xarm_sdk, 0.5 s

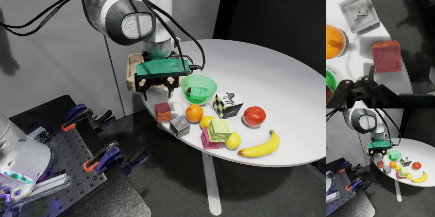R 429 -49 108, -1 -2 -100, -84 54 0, 81. Camera 155 -388 493, 47 53 -71, 75 -66 0
arm.set_servo_cartesian([429.5, -48.8, 108.3, -179.7, -1.4, -123.0])
arm.set_gripper_position(781)

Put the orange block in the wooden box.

arm.set_servo_cartesian([443.9, -55.2, 80.6, -179.8, -0.2, -117.4])
